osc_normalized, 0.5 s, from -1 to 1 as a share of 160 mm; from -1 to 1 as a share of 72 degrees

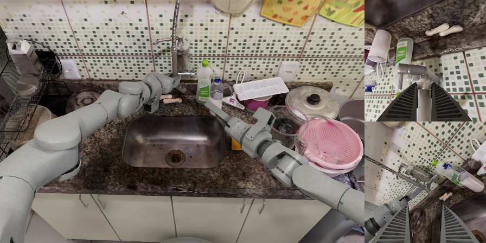R 643 -97 261, 79 56 -24, 12 -53 -84, 68. L 854 54 217, 80 -35 -48, 40 91 0, 30. Camera -15 -29 1030, 62 4 -79, 3 -100 -3

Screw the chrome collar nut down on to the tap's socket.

[0.000, 0.000, 0.000, 0.000, 0.000, 0.000, -0.16, -0.003, -0.003, -0.002, 0.001, 0.001, -0.003, 0.23]
